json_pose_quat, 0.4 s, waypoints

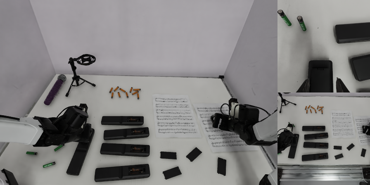R 378 -401 32, 81 5 -58, 5 99 16, 94. L 276 231 59, 66 -10 -75, -10 -99 5, 41. Camera -176 7 670, 76 0 -65, 1 -100 2
{"right": {"position": [0.378, -0.401, 0.032], "rotation": [0.455, 0.059, 0.887, 0.058], "gripper": 0.094}, "left": {"position": [0.276, 0.231, 0.059], "rotation": [0.040, 0.934, -0.040, 0.353], "gripper": 0.041}}

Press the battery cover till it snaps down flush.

{"right": {"rotation": [0.455, 0.059, 0.886, 0.058]}, "left": {"position": [0.271, 0.232, 0.065], "rotation": [0.044, 0.934, -0.040, 0.353], "gripper": 0.010}}
